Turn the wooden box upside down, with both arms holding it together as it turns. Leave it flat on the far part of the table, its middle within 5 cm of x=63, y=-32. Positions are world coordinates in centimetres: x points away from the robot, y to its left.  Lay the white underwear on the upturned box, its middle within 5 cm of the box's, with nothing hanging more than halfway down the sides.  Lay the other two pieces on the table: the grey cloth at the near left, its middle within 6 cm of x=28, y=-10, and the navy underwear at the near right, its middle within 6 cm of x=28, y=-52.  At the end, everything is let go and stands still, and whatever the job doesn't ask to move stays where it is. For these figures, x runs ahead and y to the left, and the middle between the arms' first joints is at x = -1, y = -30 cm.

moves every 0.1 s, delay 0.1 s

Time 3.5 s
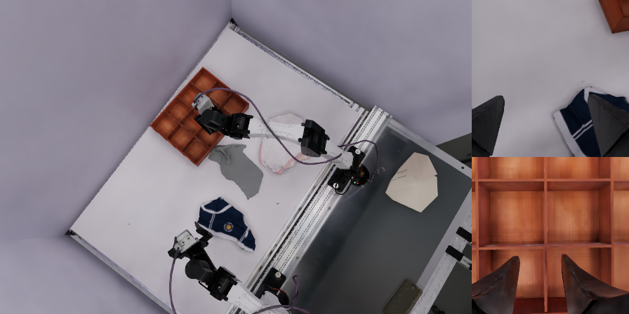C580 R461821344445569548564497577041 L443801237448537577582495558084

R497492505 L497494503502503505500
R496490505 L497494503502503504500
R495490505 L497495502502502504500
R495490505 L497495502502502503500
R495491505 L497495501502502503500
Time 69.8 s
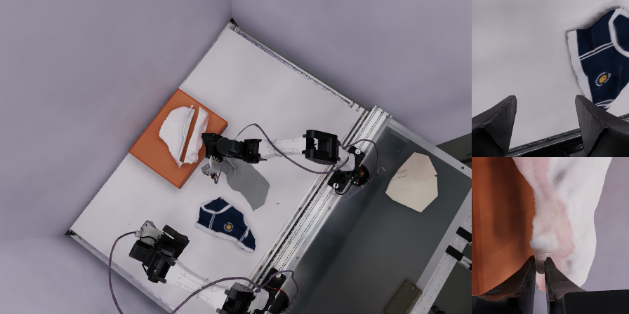C580 R458823327419552527449415511008 L437812225500594535563473572059

hold
R499497501
R500498502
R500498502
R501499502
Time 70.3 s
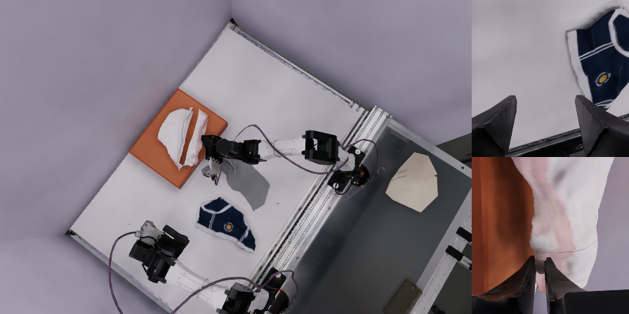C580 R457824325419553525448415511008 L437812225500594535563473572059

R501499502
R501499502
R501499502
R501499502
hold
R507500499500500496492
R513501498499500492492
R513501498499500493492
R514497498498500492492
R513491497498500493492
R512488497497500493492
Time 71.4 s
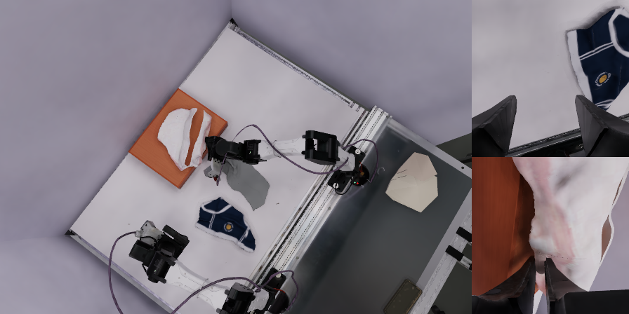C580 R461829325425561524440421512008 L437812225500594535563473572059

R509483497498500496492
R509484497498500496492
R510486497498500495492
R510488496497500493492
R510489496497499493492
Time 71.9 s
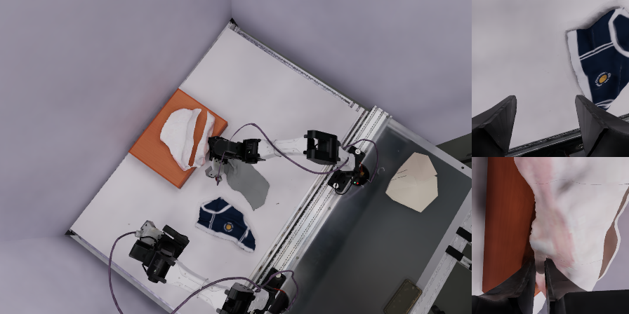C580 R464830324431568523433427514008 L437812225500594535563473572059

R508489496498499495492
R507490497498499497492
R505491498
R503489498
R502488498
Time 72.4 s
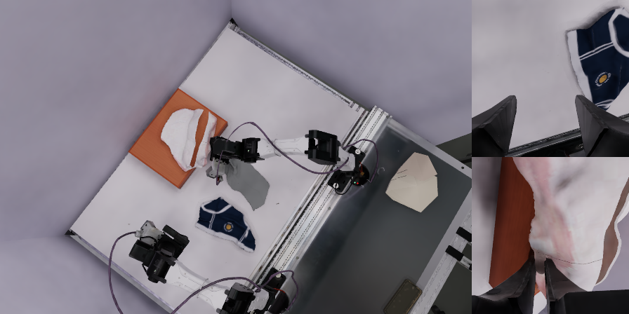C580 R466830324435573522428432516008 L437812225500594535563473572059

R502488498
R502488499
R501489499
R499490499
R499494500
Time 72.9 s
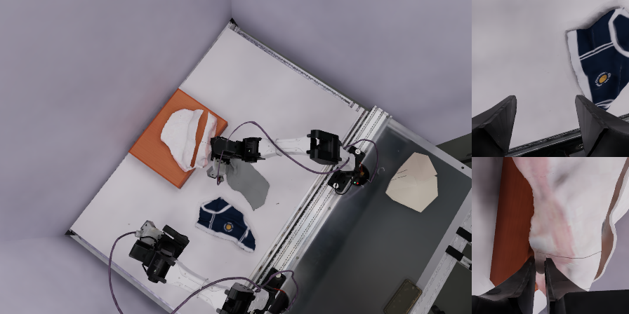C580 R466828323435573521428432516008 L437812225500594535563473572059

R499499500
R499501501
hold
hold
hold
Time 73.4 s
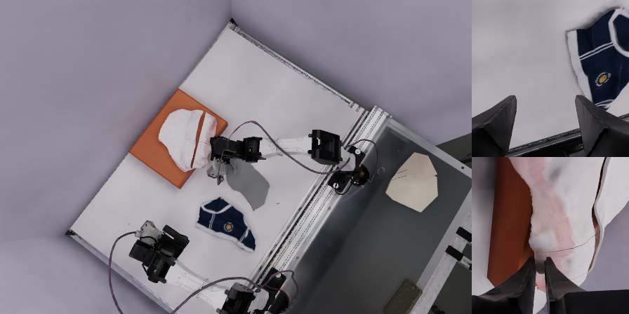C580 R466827323435573520429432516008 L437812225500594535563473572059

hold
hold
hold
hold
R494501502
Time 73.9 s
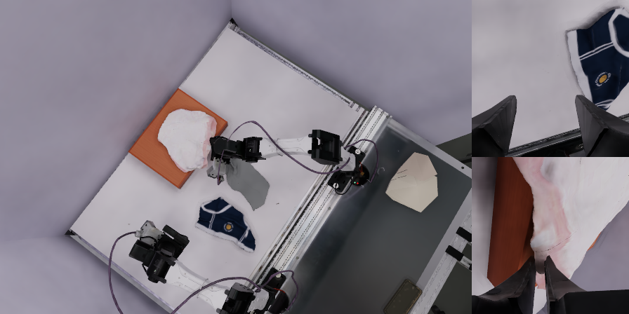C580 R466827323435573520429432516008 L437812225500594535563473572059

R490501503500500499492
R485502504500500497492
R485511504500500494492
R494525502499500491492
R500535502499500488492
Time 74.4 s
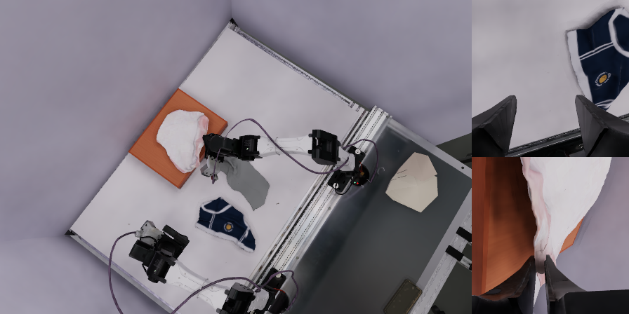C580 R459818324430568521434427516008 L437812225500594535563473572059

R503535502499500488492
R498529503499500490492
R497525504499500491492
R497525504499500491492
R498527505499500491492
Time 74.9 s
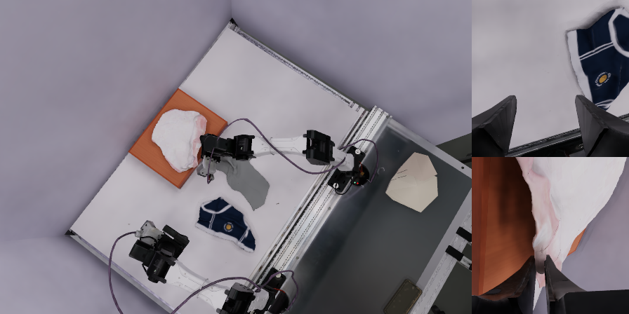C580 R457820324433571521430430516008 L437812225500594535563473572059

R500528505499500491492
R504529504499500491492
R505529503499499491492
R506527502499499492492
R505526502499499493492
